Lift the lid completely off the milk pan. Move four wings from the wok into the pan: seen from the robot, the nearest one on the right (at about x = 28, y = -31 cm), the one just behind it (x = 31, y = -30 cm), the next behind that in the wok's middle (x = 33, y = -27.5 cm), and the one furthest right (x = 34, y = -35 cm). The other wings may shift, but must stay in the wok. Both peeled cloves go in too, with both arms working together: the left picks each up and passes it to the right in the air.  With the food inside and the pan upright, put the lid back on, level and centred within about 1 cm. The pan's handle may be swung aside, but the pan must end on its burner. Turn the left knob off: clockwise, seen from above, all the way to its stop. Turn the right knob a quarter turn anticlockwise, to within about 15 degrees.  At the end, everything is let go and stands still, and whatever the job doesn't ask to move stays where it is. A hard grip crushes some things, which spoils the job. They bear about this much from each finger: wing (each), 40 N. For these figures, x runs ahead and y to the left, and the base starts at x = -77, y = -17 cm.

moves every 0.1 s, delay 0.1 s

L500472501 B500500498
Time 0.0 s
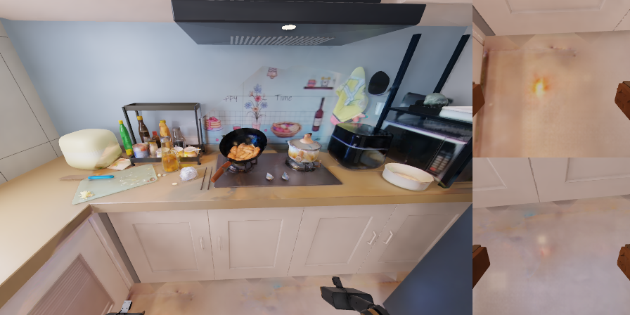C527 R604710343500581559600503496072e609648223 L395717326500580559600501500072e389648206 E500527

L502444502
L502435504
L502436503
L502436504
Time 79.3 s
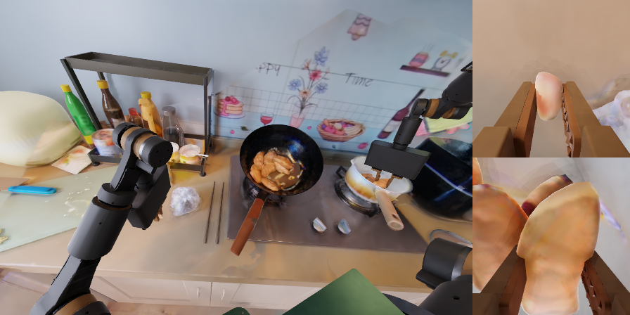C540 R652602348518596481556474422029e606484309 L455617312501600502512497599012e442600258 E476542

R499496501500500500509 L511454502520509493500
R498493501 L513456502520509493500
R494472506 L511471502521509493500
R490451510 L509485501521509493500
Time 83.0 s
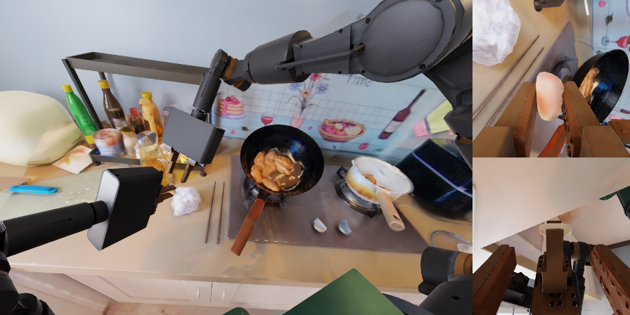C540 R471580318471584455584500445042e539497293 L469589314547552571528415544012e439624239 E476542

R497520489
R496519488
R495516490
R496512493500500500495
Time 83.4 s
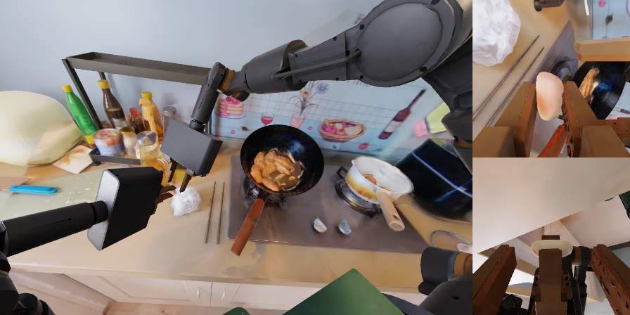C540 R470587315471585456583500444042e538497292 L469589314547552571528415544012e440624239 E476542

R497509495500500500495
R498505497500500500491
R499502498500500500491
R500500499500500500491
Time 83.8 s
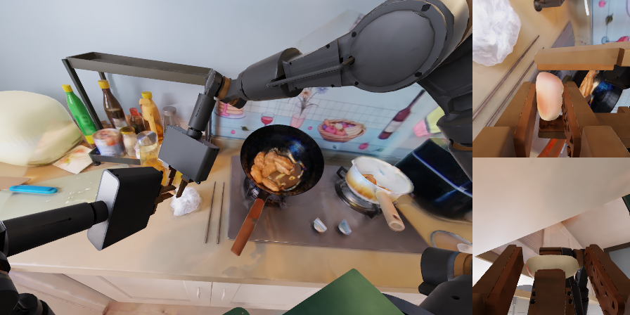C540 R469590314471585456583500444032e537498292 L469589314547552571528415544012e440624239 E476542

R500499500500499500491
R500500500500500500491
R500501499500500500491
R500500499500499500495
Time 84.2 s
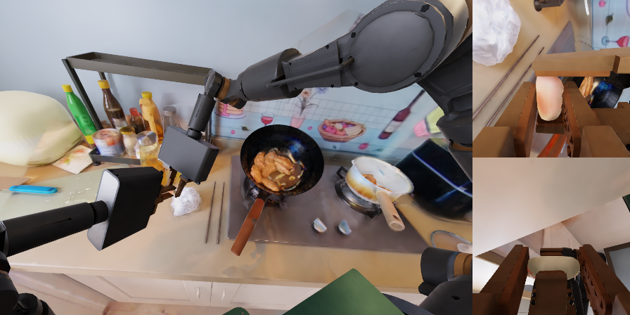C540 R469590314470585456583500444026e537498292 L469589314547552571528415544012e440624239 E476542

R500500500500500500495
R500500500500500500495
R500500500500500500505
L500499500500500500514
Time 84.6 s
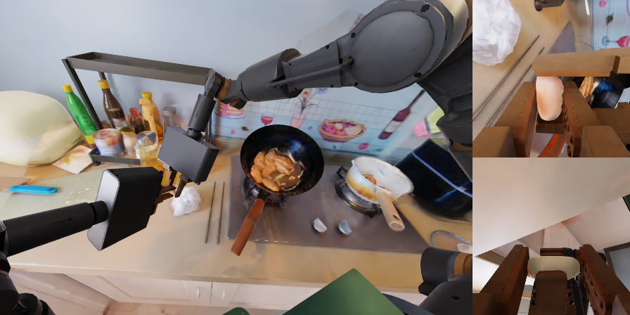C540 R469590314470585456583500444026e537498291 L469589314547553571528415544012e440624239 E476542

L499499499500500500512
L495495492500500500511
L492490486500500500505
R518495509500501499500 L482482478499500500500
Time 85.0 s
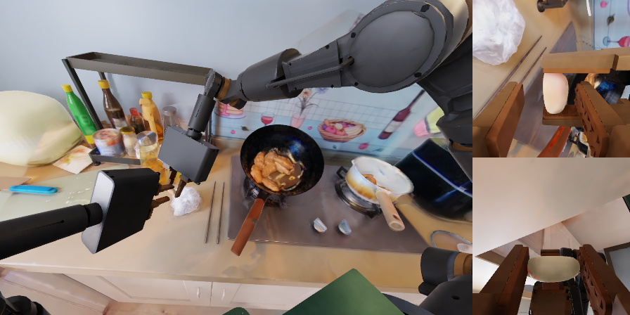C540 R469590314470585456583500444026e538497292 L467587311546553571529415545029e441622241 E476542

R537489518501502498500 L472477471498499500500e510478519
R543487521502504498500 L471491490491492498500e513475518
R543488519501504498500 L473507509483485497500
R549489518501504498500 L471515516481484497500
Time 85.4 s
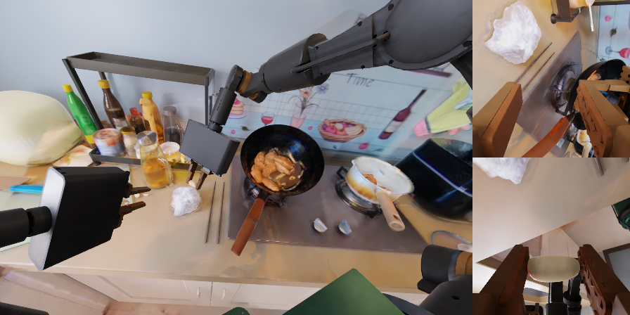C540 R484587319472586457581498442026e544492291 L456584306541561568523421557029e443615247 E476542

R555491518501504498500 L470516519481484497500
R561493516501504498500 L469518520480484497500
R564495514501504497500 L470518520481484497500
R564496513501504497500 L470518519481484498500
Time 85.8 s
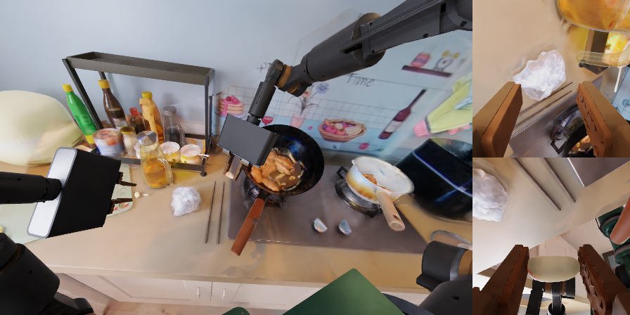C540 R513583327474588460578495437026e556484292 L441593315527580553499445584029e442606254 E476542

R564496513501504498500 L469517519480484498500
R565496513501504498500 L470517519480484497500
R565496513502504498500 L470517519480484497500
R564496513502505498500 L477522520481485498500
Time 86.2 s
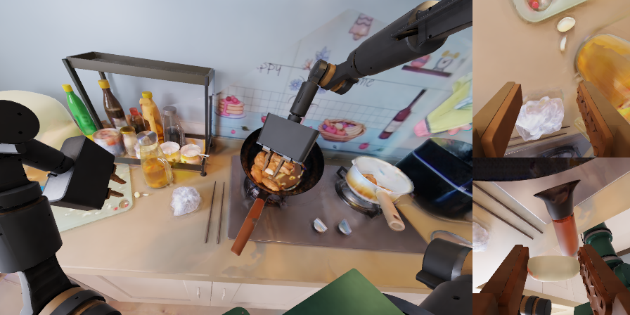C540 R542582332475590464574494433026e569479292 L428602323520593530475475594029e437597260 E476542

R564496512501505498500 L484527522482486498500
R565497512501504498500 L495534523484487498512
R565497513501504498500 L503538524486489498512
R564496513501504498500 L504521513492495499505
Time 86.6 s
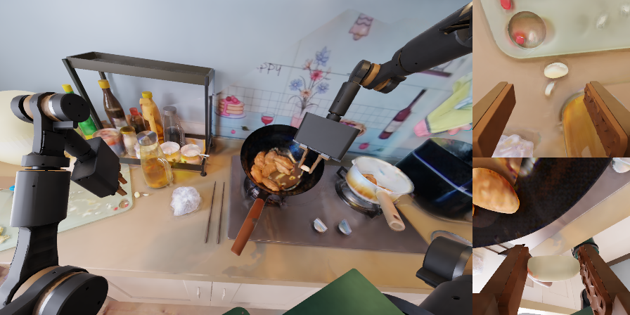C540 R567581337476591467570492429026e581476294 L425615332518598513458496590039e431591264 E476542

R564497513501504498500 L500502502
R565497513502504497500 Le494504500
R565497513502504497500 Le493505500
R564497513501505498500
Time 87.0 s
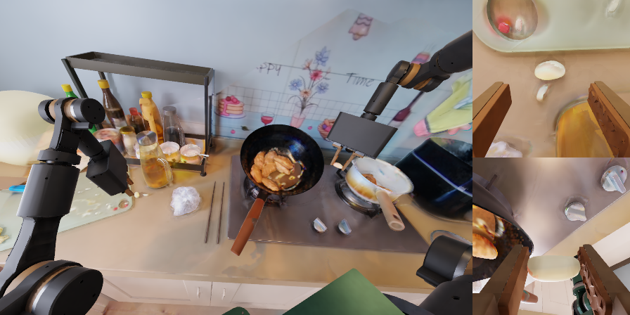C540 R596580342479593470566491426026e595476297 L425618335519598509455500590042e429589265 E476542

R565497513501505498500
R565498512501504498500
R565498512501504498500
R561506510502504497500
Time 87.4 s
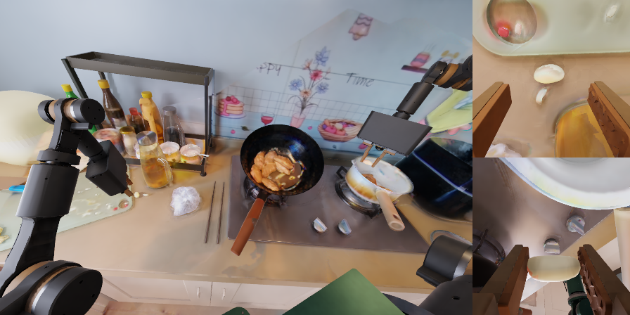C540 R624578348480594473561490422026e610480302 L425618334518598509455500590042e428590265 E476542

R558515508502504497500
R531529498 Le493504500
R505542490 Le493504500
R494544487
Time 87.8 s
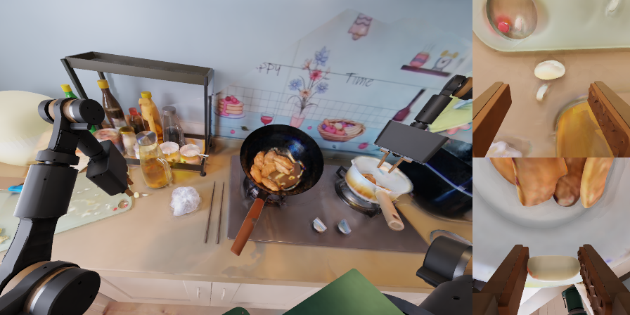C540 R643590348483595476557490419026e621485306 L425618335518598509455500589042e427590265 E476542

R492544488
R493534490
R494524492
R497512496
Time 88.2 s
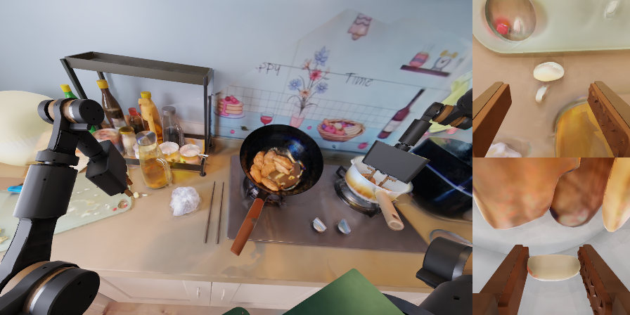C540 R640605344483595476558490419026e622488309 L425618334518598509456500590042e427590265 E476542

R499503498
hold
hold
R500499501500500500516 L502512500501494500500
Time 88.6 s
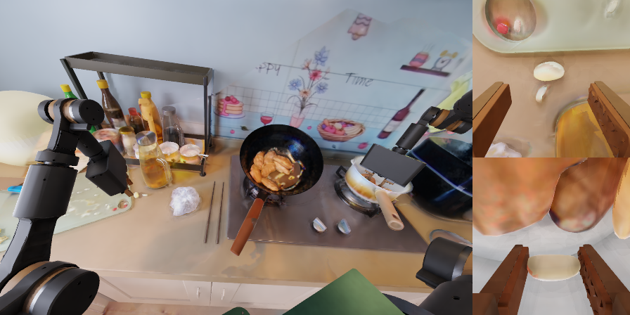C540 R640606344482595475558490419026e622488309 L425618334518598509455500590042e427592265 E476542

R500499501500500500516 L504523501501489500500
R501496501500500500508 L505521500499495499500
R501493501 L503514500
R505472508 L501508501500500500495
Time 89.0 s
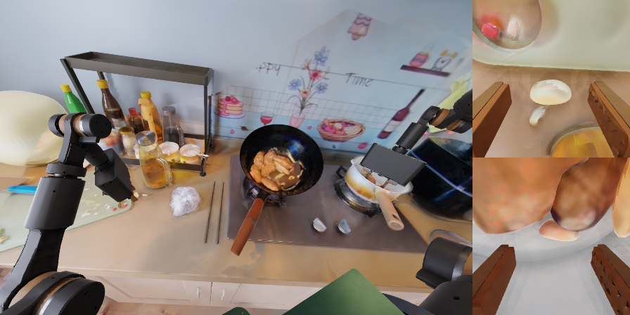C540 R640605344482595475558489419042e622488309 L426626335518598510447501585042e429595263 E476542

R509451513 L501505500500500500495
R503447514 L501502500500500500490
R495448513501499500500 L500500500500500500490
R468467503505494503500 L500500500500500500490
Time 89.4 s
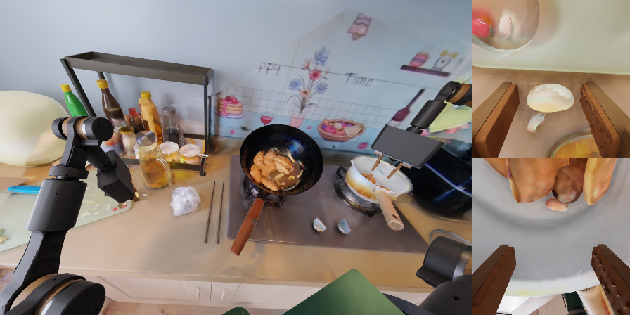C540 R641586348481595474558490419042e619484305 L427627335518598511447501585032e429596262 E476542

R443486494508490504500 L500500500500500500490
R434493488507490505500 L500496500500500500490
R434497487506491505500 L499492499500500500490e494499501
R434498487506491505500 L497482498501500500495e493495504
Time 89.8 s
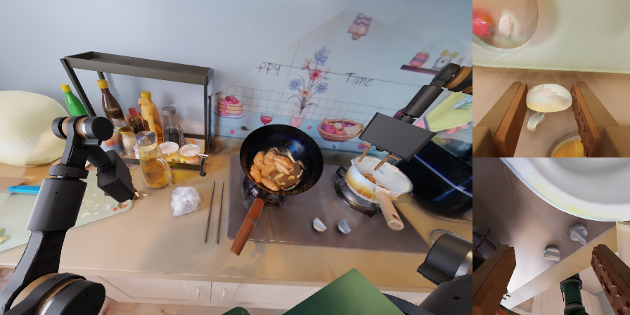C540 R618580346478596481568501427042e610476294 L427626335518598510447501585023e429596263 E476542

R434499487506490505500 L493474497501500501495
R434499487506490504495 L501466489503505491495
R434499487507491504495 L508460481506510481505
R434499487507491505500 L513462481508511478500
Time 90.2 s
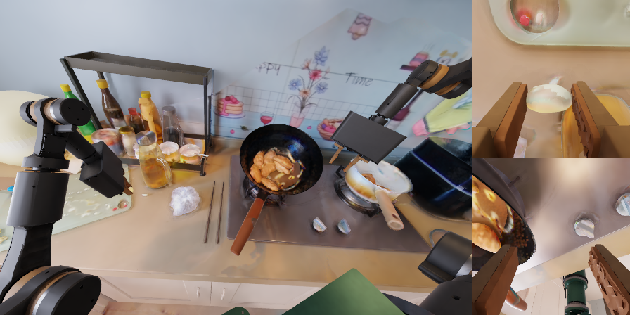C540 R588579341474596488577513438039e601471284 L427614330529595512453503588023e427593264 E476542

R434499486506490505500 L516465482508511478500
R434499486506490504500 L524471484507511479500
R434499487506491504500 L531476487507511479500
R434499486506491504500 L536481488507511479500e510506495
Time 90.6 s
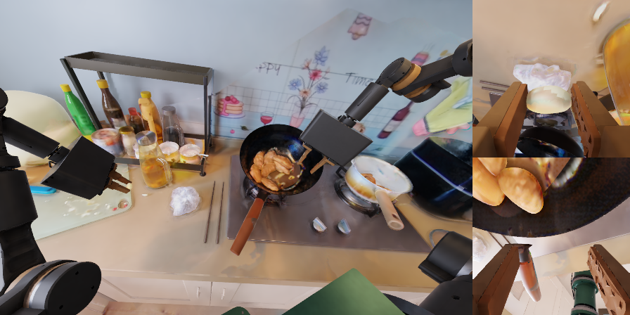C540 R559579336468595494584525451038e592469276 L436600323561578514470506595023e430591264 E476542

R435500486506490504500 L540484489507511479500e511509493
R434500487506490505495 L540487489507512479500
R434500486506491505495 L540486489507512478500
R435500485506490504500 L522492494503506488500
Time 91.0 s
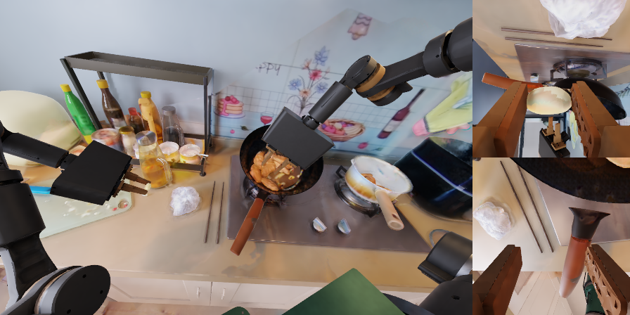C540 R530578331462592498587536466034e583469273 L453592318585553508490501599023e435593262 E476542

R434500486506490504500 L505499498e495508498
R435502486506491504500 Le490510498
R436503486506490504500 L499502500
R442503487504491504500
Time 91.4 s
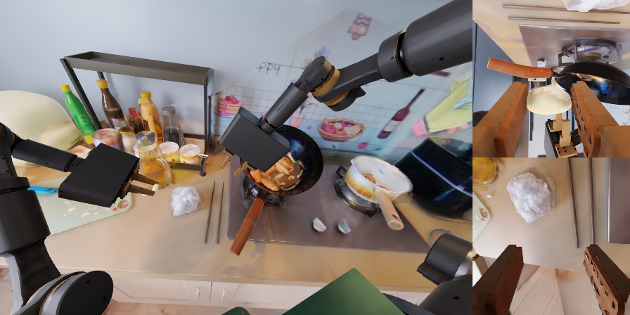C540 R501579325456590501588544483033e571471273 L457591316588547506493500600023e436595260 E476542

R448504487502492504500
R449505487502491505500 Le492507499
R449506487502491505500 Le490508499
R450506487501492504500 L499502500
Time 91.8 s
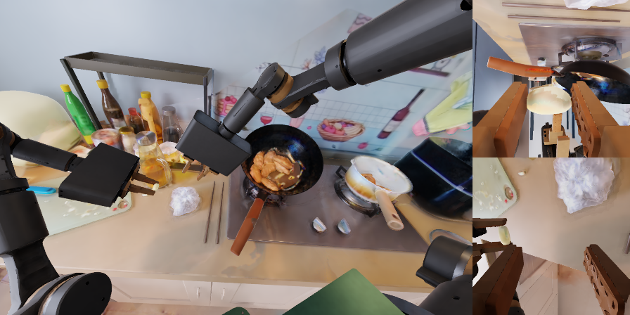C540 R477580321449586499586551497033e561475277 L457591317588547506493500600023e435596260 E476542

R450506488501492504500
R472504493501495502500
R494502497
hold
